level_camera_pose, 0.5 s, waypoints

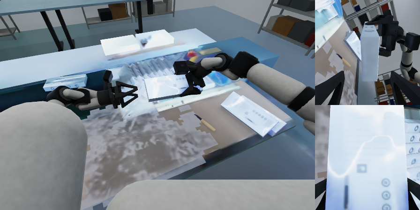R 85 398 495, -62 77 17, -23 -38 89, 88. L -91 401 455, 96 0 26, 10 -92 -38, 62. Base. Camera 575, 0 72 69, 100 1 0
R521600374438577517477462589088 L477600364596500526510408462062 B500500500

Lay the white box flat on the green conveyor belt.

R521600374438577517478462590071 L481600365596501526511408463063
